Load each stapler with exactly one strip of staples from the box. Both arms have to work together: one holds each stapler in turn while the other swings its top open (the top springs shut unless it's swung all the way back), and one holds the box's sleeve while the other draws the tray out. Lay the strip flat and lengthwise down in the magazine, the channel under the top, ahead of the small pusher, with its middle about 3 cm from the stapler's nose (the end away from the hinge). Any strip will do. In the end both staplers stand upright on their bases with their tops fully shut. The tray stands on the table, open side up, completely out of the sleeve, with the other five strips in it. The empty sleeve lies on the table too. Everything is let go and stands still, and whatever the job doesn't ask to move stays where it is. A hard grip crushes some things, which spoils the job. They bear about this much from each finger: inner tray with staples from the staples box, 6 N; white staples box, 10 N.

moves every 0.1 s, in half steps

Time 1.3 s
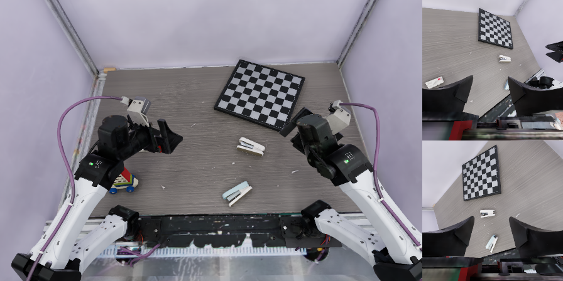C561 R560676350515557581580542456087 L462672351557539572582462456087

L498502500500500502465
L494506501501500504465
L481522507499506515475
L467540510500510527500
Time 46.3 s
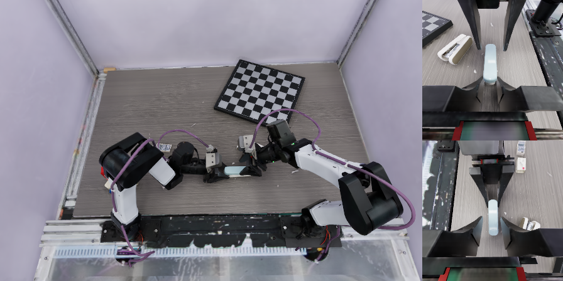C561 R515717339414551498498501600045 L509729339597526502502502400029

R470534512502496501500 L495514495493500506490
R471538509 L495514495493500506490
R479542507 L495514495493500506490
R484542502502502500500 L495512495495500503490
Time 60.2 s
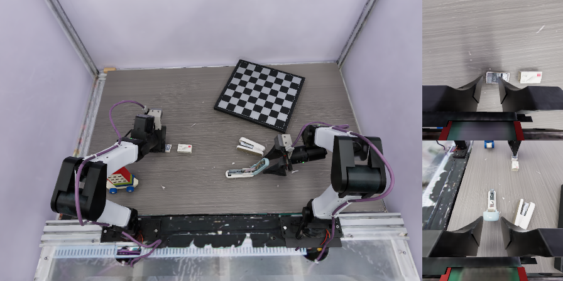C561 R537717340405530496496501600044 L439729372508577563599500488038

hold
hold
hold
L500504498
L500506498
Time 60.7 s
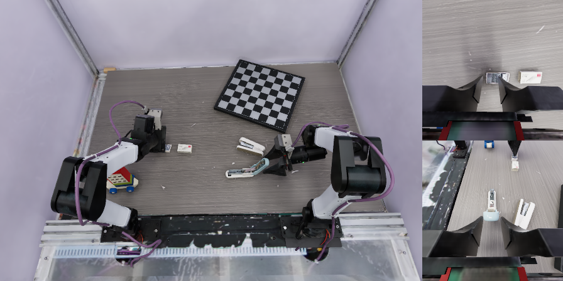C561 R537717340405530496496501600044 L439729372508577563599500488038

L500506498
L500506498
L499506496
L499506496
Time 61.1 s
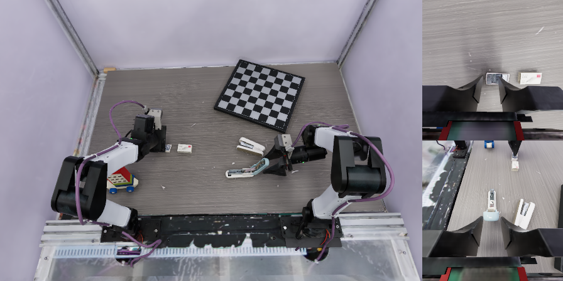C561 R537717340405530496496501600044 L439729372508576564599500488038

L499506494
L499506494
L499506494
L499506494
L499506494496500501490
L499506494496500501490
L499506494497500503492
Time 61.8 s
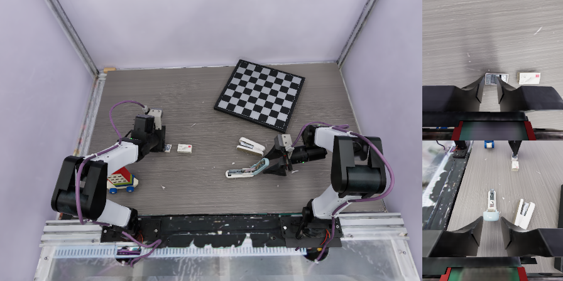C561 R537717340405530496496501600044 L440729373509576564599499487029

L494506493
L494506493
L492506494
L496474509500498502500
L500444525504498501500
L499442523
L503440522508498500500
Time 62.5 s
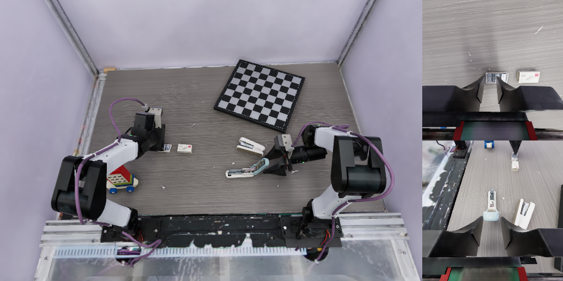C561 R537717340405530496496501600044 L440727372508579561599500487028

L501450512508500500500
L500454502504500499500
L501450512510500498500
L505448521514500497500
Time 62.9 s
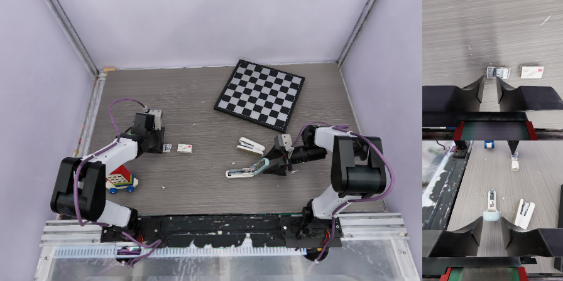C561 R537717340405530496496501600044 L439728369506582556599501488028

L508446531517500496500
L508446533519500495500
L509446535519500495500
L509444537519500495500
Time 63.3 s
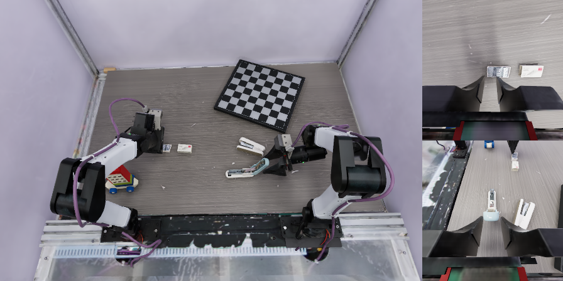C561 R537717340405530496496501600044 L439727369506582557599501488028

L509450535519500495500
L506466523514500497500
L502488510506500499500
L501500504
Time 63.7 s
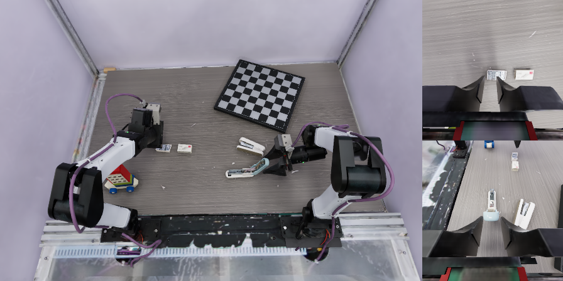C561 R537717340405530496496501600044 L439721372507578562599500488028

L501502504
L501502504
L501502504
L500504502
L502504500
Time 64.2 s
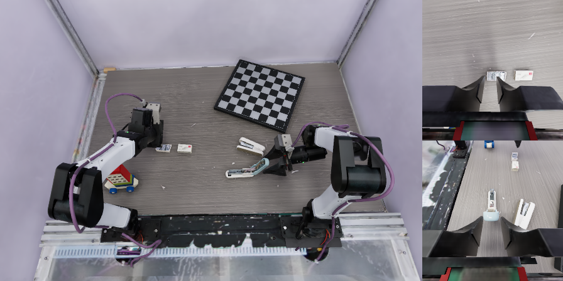C561 R537717340405530496496501600044 L440721373508577563599500488028

L501504498
L500506498
L498506499
L500506498
L500504498
hold
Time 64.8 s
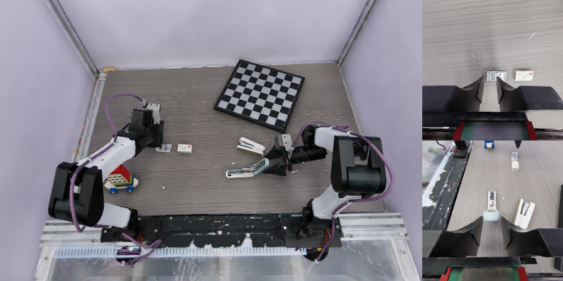C561 R537717340405530496496501600044 L440721373508577563599500488028

hold
hold
L505506497500500500487
L511510493500500500487
L518516491500502500491
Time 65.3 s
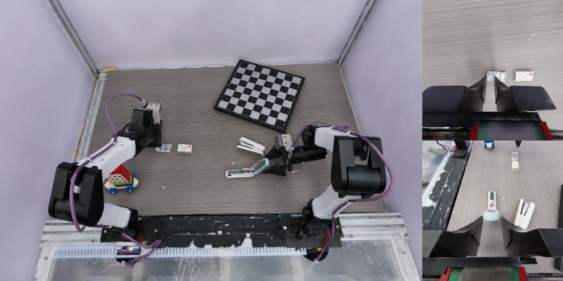C561 R537717340405530496496501600044 L440721373507577563599501488016

L525524486
L525534484
L518538483
L510532489
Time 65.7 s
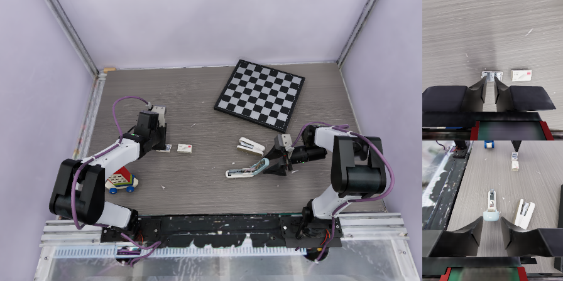C561 R537717340405530496496501600044 L443724372508577563599501486016

L504524493
L503516495
L503512495
L502512491
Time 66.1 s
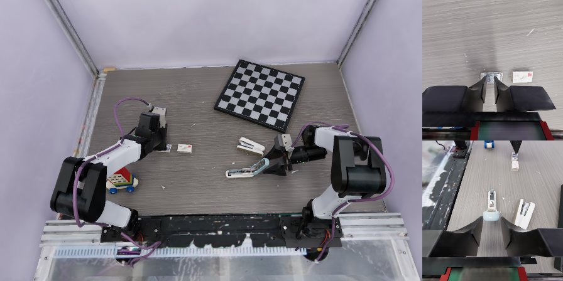C561 R537717340405530496496501600044 L443726372508577564599501486016

L501512489
L501512489
L501512489
L501510489
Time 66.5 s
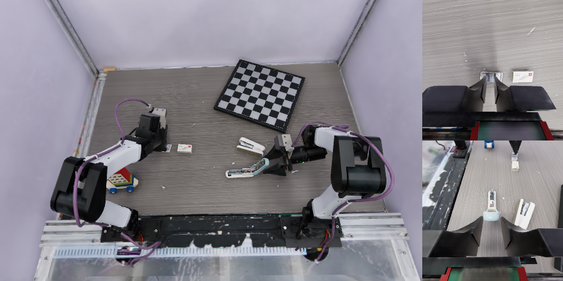C561 R537717340405530496496501600044 L444727372508577563599501487016

L501506494
hold
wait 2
L500502500
L502504500
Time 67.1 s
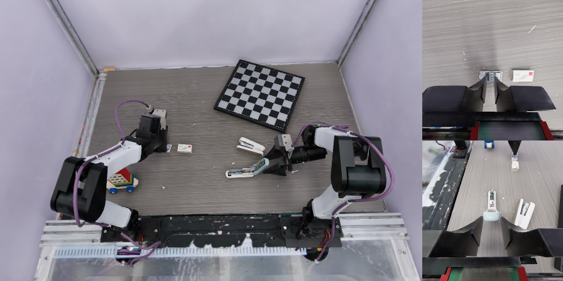C561 R537717340405530496496501600044 L444727371508577563599500487016

L502508500
L502512500
L502512500
L500508500
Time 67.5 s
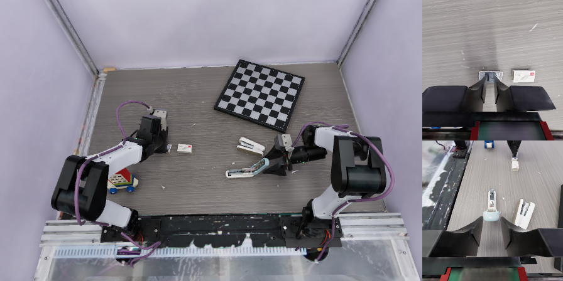C561 R537717340405530496496501600044 L444729371508578563599500487016

hold
hold
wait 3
L500504498
L500506498
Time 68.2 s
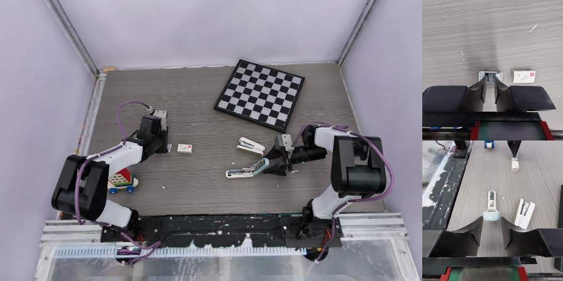C561 R537717340405530496496501600044 L444729371508577563599500487016

L500504500
L500502500
hold
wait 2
L502498501500502500493
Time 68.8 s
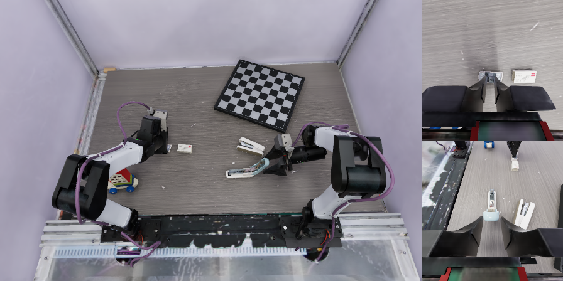C561 R537717340405530496496501600044 L444730371508578563599500487015

L500500500500500500493
L500500500500500500494
L500500500
L500498502
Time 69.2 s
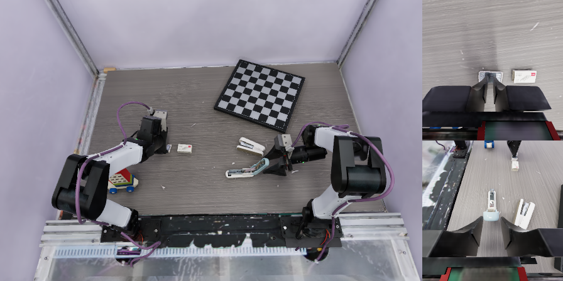C561 R537717340405530496496501600044 L444730371508578563599500487011

L500500502
L504482509502500500500
L506466517504500499500
L507454519506502499500
L507444521508502498500
L513436501502510500500
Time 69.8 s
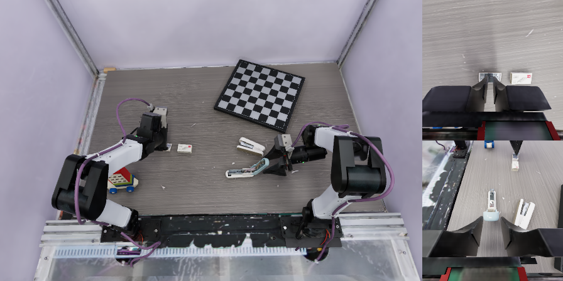C561 R537717340405530496496501600044 L445726373508577564599500487011

L519424485497518503500
L557430463493536504500
L589446445489552507500
L610472428487568507500
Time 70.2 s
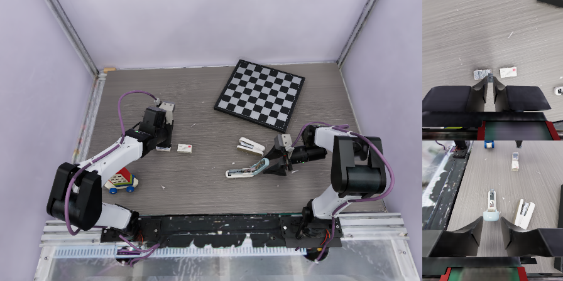C561 R537717340405530496496501600044 L454717370517577562596501472011

L613486425485578508500
L607484432489582507500
L607480441493584506500
L609484442495586503500
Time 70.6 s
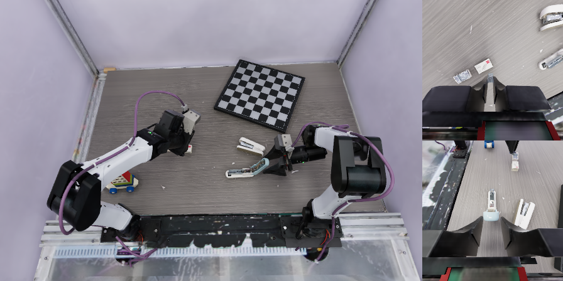C561 R537717340405530496496501600044 L471715360535580548579502439011

L607490441495588503500
L606492439494588501500
L609488440496586501500
L613488439498584499500
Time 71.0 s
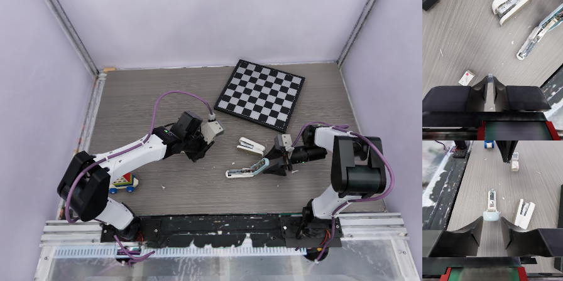C561 R537717340405530496496501600044 L488715352549582530549502413011

L615488439497580497500
L610496438497572497500
L604502439497564497500
L589512445497552497500
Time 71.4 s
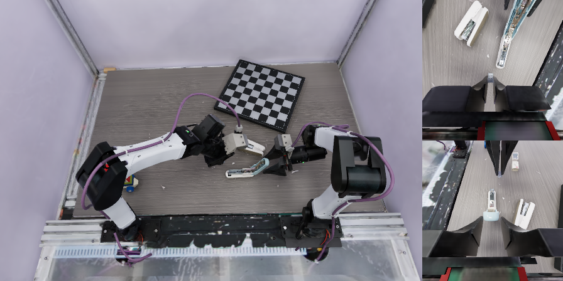C561 R537717340405530496496501600044 L505717344556582512518502402011

L575520453495540497500
L550522469497526495500
L535522483499516494500
L523508494500510492500
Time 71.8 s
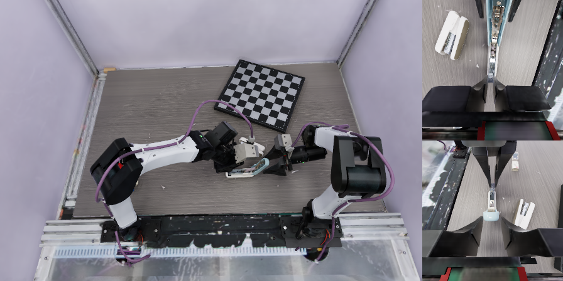C561 R537717340405530496496501600044 L511722340556582504507500400011

L517502496500508492500
L510502491499508494500
L505504488497508497500
L503504487496508499500
